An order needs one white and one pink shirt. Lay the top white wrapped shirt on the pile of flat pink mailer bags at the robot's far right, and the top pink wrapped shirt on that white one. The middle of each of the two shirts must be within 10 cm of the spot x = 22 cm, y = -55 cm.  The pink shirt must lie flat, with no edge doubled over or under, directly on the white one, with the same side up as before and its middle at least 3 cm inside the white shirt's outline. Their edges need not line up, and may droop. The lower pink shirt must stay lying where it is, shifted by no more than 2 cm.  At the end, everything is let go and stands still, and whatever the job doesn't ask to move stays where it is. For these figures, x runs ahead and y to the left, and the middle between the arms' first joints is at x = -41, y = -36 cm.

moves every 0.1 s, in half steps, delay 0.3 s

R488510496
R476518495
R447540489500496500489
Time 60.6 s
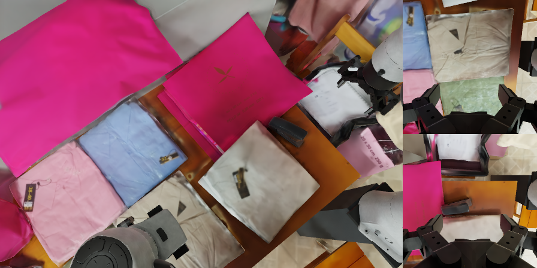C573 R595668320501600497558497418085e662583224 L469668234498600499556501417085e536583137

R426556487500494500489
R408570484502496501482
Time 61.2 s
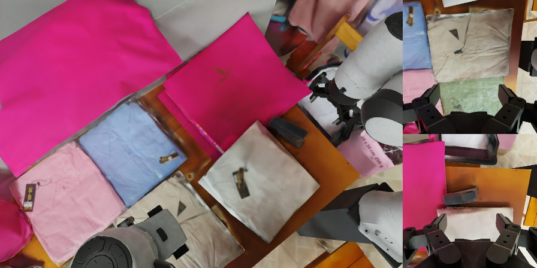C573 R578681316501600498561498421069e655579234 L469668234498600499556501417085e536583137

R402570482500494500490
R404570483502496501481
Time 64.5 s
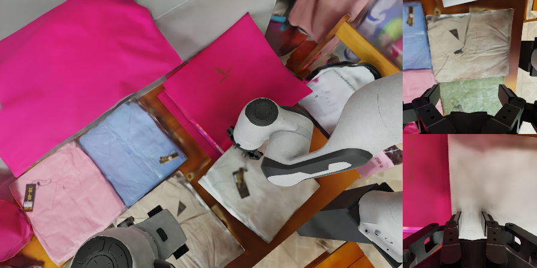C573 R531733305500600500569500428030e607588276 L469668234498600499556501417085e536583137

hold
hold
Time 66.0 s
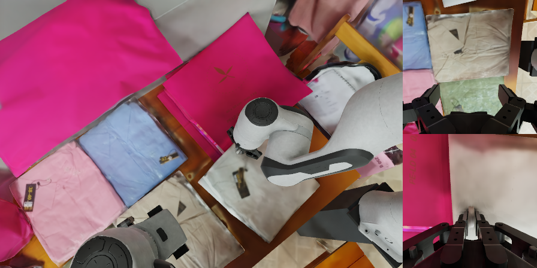C573 R531731305500600500569500428010e607587275 L469668234498600499556501417085e536583137

R482406532500506503490
R479408539504508505490
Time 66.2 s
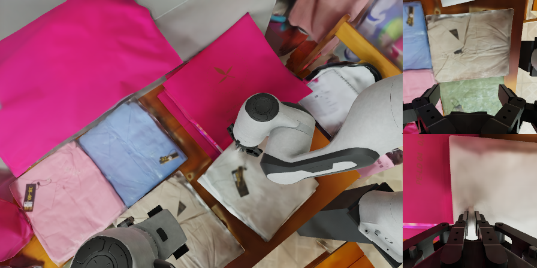C573 R530725307500600500569500427010e610585273 L469668234498600499556501417085e536583137

R475410546507510507490
R468422558511510508490
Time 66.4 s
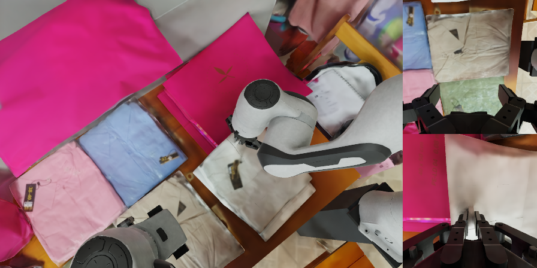C573 R529715310500600501567501426010e614583270 L469668234498600499556501417085e536583137

R462436564511508508490
R454462578513508509490
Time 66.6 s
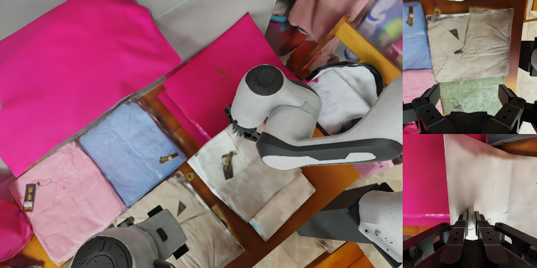C573 R526706315497600502565504424010e617581268 L469668234498600499556501417085e536583137

R446478586513506509490
R444494593516506509490
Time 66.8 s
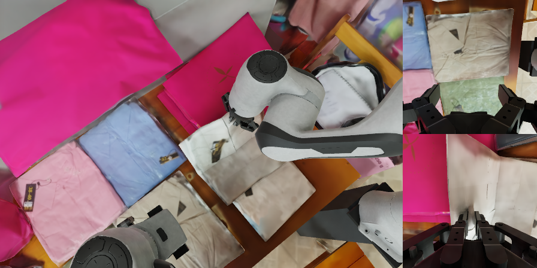C573 R522698321494600507562509422010e619580267 L469668234498600499556501417085e536583137

R445496594513506509490
R473496589513504509490
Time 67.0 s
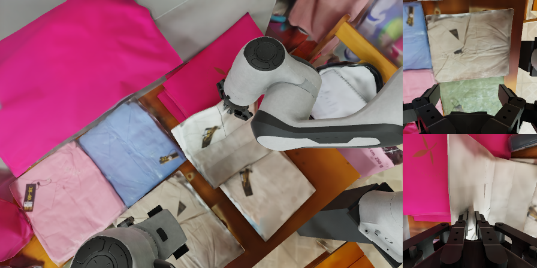C573 R517694329491599512559515421010e617582270 L469668234498600499556501417085e536583137

R500498586511502508490
R542504582513500507490
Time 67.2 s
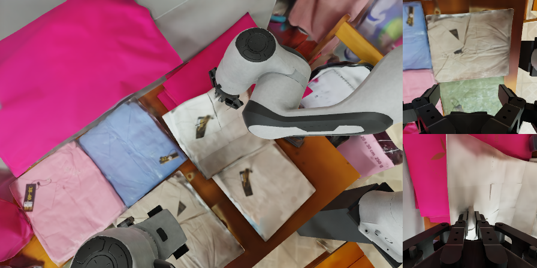C573 R512694339487598517557521420010e613584274 L469668234498600499556501417085e536583137

R563508577510500507490
R571516573510500507490
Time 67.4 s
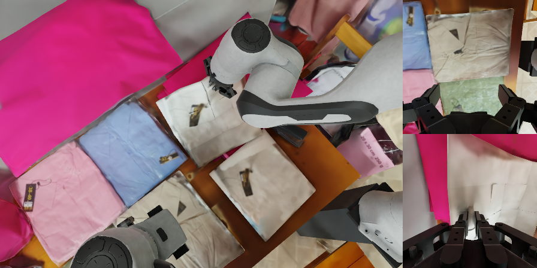C573 R510694348485597521555526421010e611586278 L469668234498600499556501417085e536583137

R562516571510500507490
R528532567510498507490
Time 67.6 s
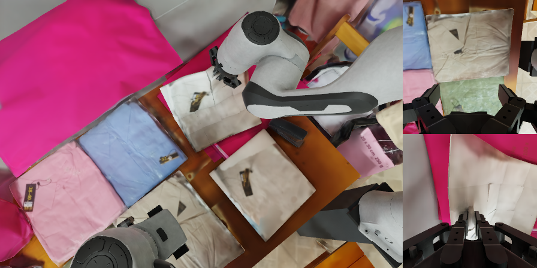C573 R515695356483595525554530422010e612587280 L469668234498600499556501417085e536583137

R504546567510498507490
R475566563510500507490
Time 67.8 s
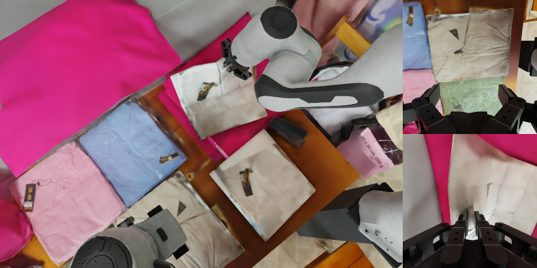C573 R522697364480594528553534422010e614587281 L469668234498600499556501417085e536583137

R464570560510500507490
R465572549509500504490
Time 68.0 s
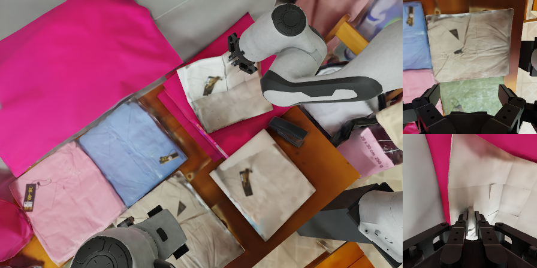C573 R525701371478592531553538424010e613588285 L469668234498600499556501417085e536583137

R471568541506500502490
R480558532504500501490
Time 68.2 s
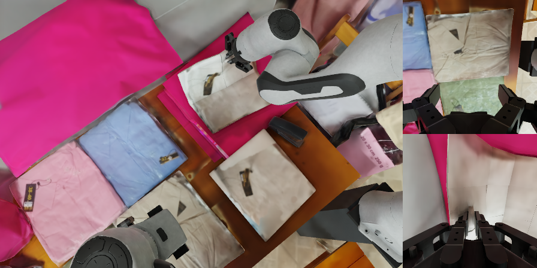C573 R522709377476591534552542425010e608594291 L469668234498600499556501417085e536583137

R483552527
R491542516
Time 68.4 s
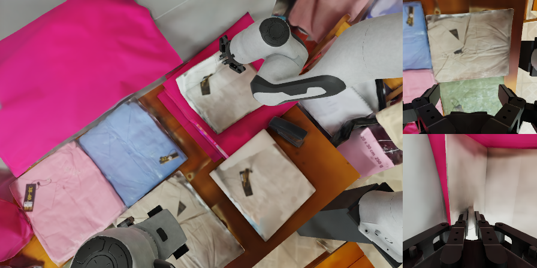C573 R519717382474590536551544426010e603600295 L469668234498600499556501417085e536583137

R499540504500502500490
R506530495498502499516
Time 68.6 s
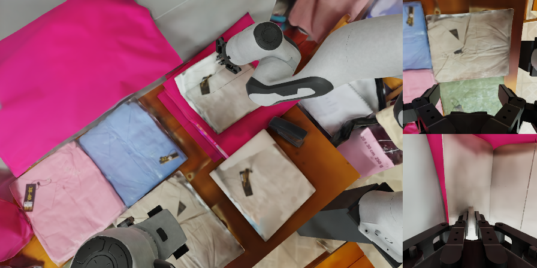C573 R517722385473589537551546427010e600605298 L469668234498600499556501417085e536583137

R505518493498500499516
R498488506503500500516
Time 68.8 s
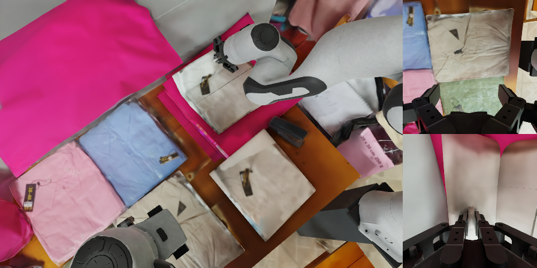C573 R515725387473588538550547428010e598608300 L469668234498600499556501417085e536583137

R499490504501500498508
hold
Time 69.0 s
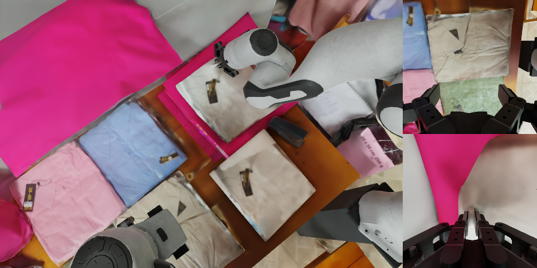C573 R516729386473589537550546427014e597609300 L469668234498600499556501417085e536583137

hold
hold
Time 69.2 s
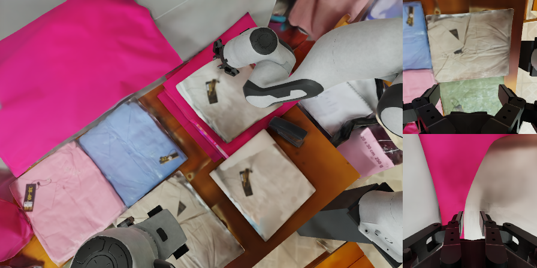C573 R516728386473589538551546427026e597609300 L469668234498600499556501417085e536583137

hold
hold
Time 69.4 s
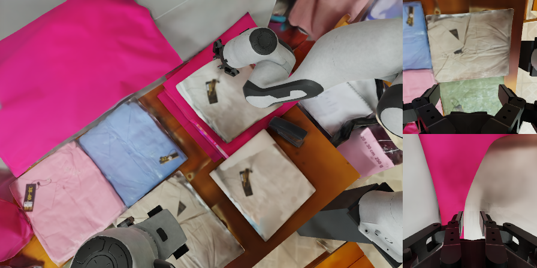C573 R516728386474589538551546427026e597609300 L469668234498600499556501417085e536583137

hold
hold
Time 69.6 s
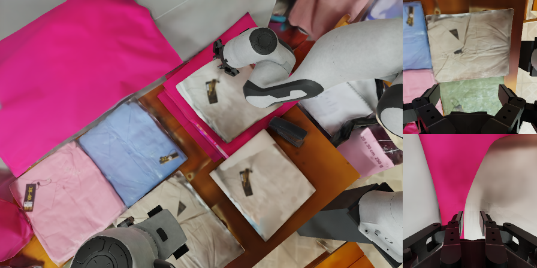C573 R516728386473589538551546427026e597609300 L469668234498600499556501417085e536583137

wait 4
R506486495 L493508507502506501500
R511472491 L484516516502514504500
R525442476 L464534533505528506490
R534424466 L449548547507540507490
R558420453495500497500 L438558556507546510484
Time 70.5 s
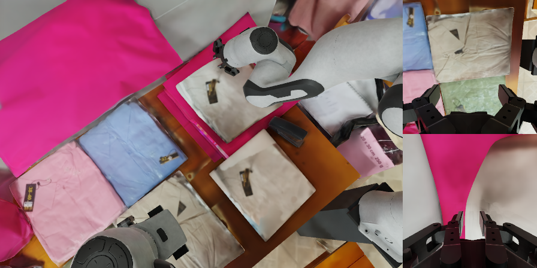C573 R516726386473589538550546427026e598607299 L468669235497600500553502415085e535583137

R573430449492500494500 L435560560509548511490
R592448447489500495500 L436558562508550513484
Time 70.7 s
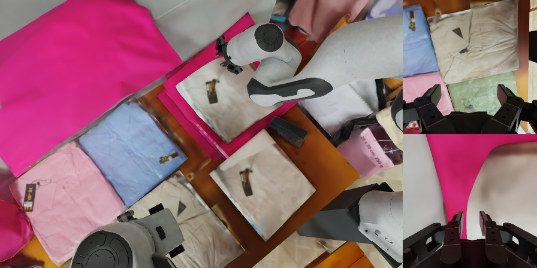C573 R519719384473588538550547427026e601602296 L464673239494600503542505409078e532581140

R600458446487498493500 L433560560507550515491
R607466444486498492505 L433560560506550516484
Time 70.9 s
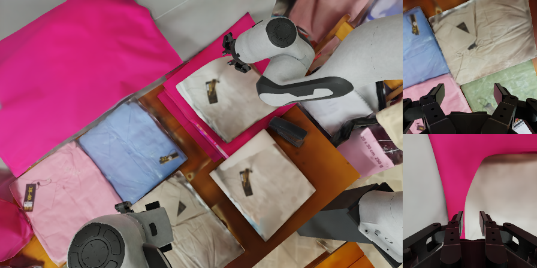C573 R525711379475590537551545426026e608594291 L458679245491599507525509404069e526578147

R604462444486500492505 L434560561506550516491
R602462443489500492506 L433558560504550518485
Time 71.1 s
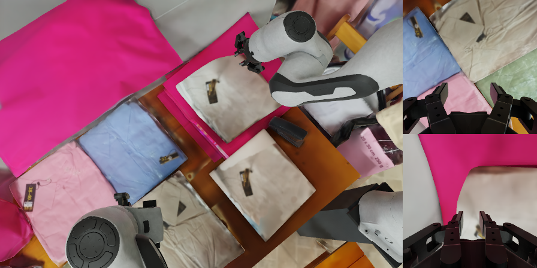C573 R535705374477591533552540425026e615588286 L451685251488599511505512401059e520576154

R604462444489498492500 L434560561504548518491
R603464446486498492500 L437560561502546518482
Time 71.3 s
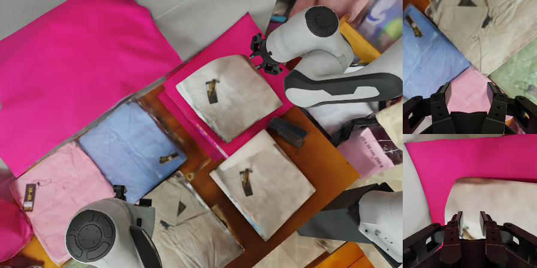C573 R547702369480594529553535423029e623583279 L444692257484597516485514402050e513576164

R603464446486500492500 L435560560500548520487
R602462447487500493500 L439564557502544518489
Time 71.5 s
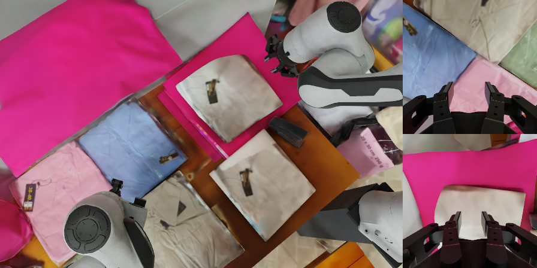C573 R558697363483595525554530422032e628579270 L437698263481596521466513407044e507577173

R606462445489500492500 L447570550503538517500
R604462447487500493505 L458568539502530514500
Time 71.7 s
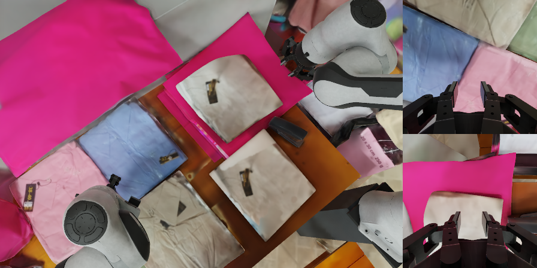C573 R569694358486597520555524420033e634577261 L431704269478594524448510415031e502579184

R604462447487500491505 L466562534501522513500
R604464447487498491506 L475544524500516507500
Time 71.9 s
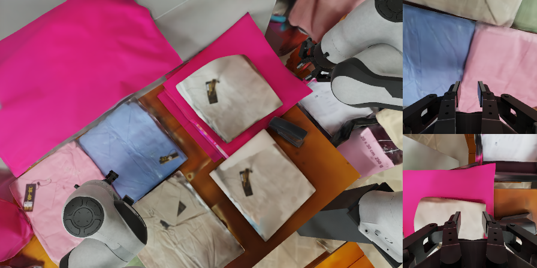C573 R580690352489598516556519419033e639576252 L424711275476593528435506425025e497583193

R604464447489498492500 L486530517501510506500
R595466453489500495500 L493510507
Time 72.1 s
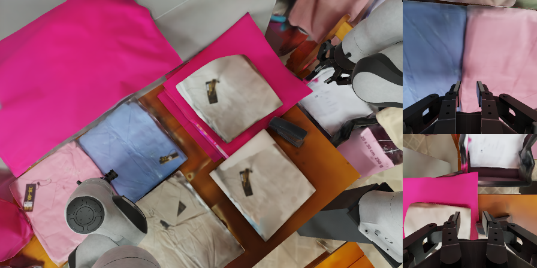C573 R588686348492599512556515418034e643576245 L421717278475592531428504430024e492587199

R589470455489500495500
R558478470492498494500 L503500502
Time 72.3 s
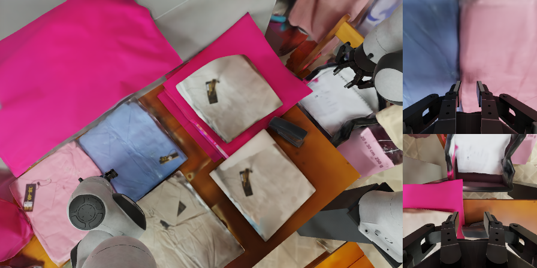C573 R602681341496600506557508418039e648578234 L418723281473591532424501436024e487591203

R537486480
R511496491
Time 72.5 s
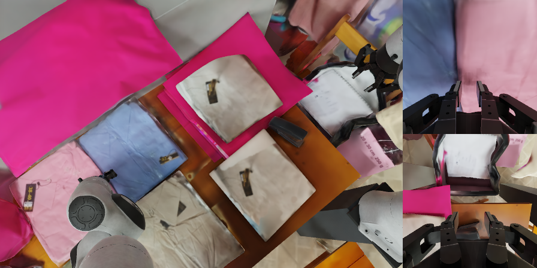C573 R612678336498600503556503417040e652580226 L417724281473590533423500436024e486592203

R505500496
hold
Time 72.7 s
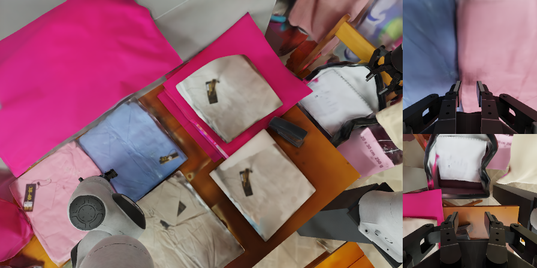C573 R618676334500600500557500418040e653582222 L418724281473590533423500437024e486592203

hold
hold
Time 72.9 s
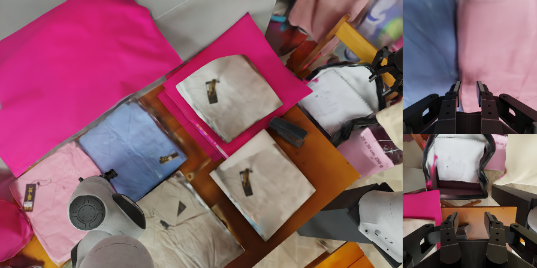C573 R619675333500600500557500418040e653582221 L418724281473590533423500437024e486592203

L500506503498502499500
L502512504498504499500
L501514506
L499514504500504500500
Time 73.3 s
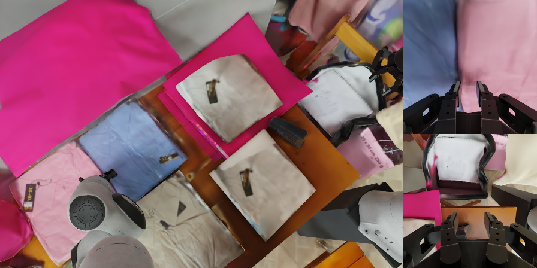C573 R619675333500600500557500418040e653582221 L418724281473590533423500437024e486592203

L500514503
L500512503501504498500
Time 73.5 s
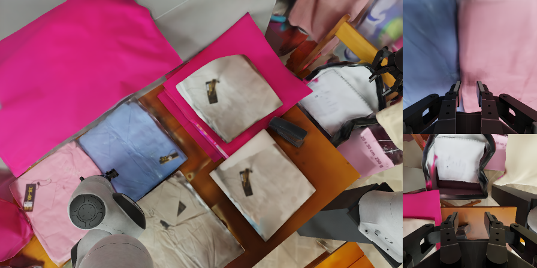C573 R619675333500600500557500418040e653582221 L418725282474591533422500438024e485592204

L499514502
L496514502
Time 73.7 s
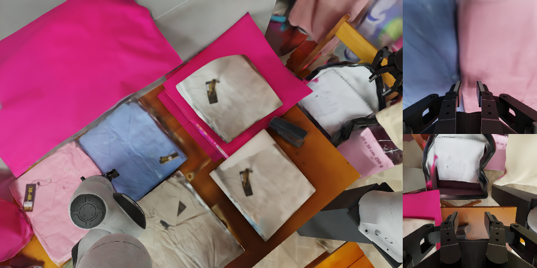C573 R619675333500600500557500418040e653582221 L419726282474591533421500439024e484593204

L499514502
L500500500
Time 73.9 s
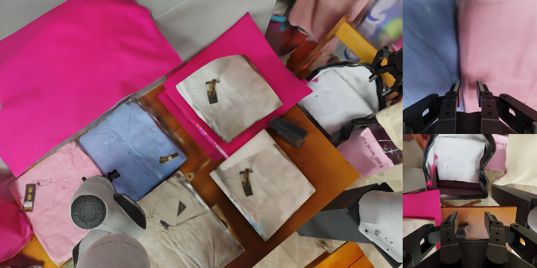C573 R619675333500600500557500418040e653582221 L419728282475591534420501439024e483594204

L500500500
hold
